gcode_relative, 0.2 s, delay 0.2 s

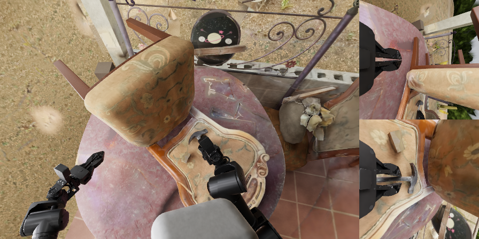R 475 -57 84, 66 23 -72, 53 -82 22, 22. L 399 472 142, 86 -35 -38, -38 -93 0, 0. Camera 158 11 960, 47 7 -88, 3 -100 -6

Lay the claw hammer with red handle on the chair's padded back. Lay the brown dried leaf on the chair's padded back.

T1 G91 G1 X0.1 Y-0.4 Z-0.1 A0.0 B0.0 C0.0 S0.0
T2 G91 G1 X-0.2 Y-0.3 Z0.1
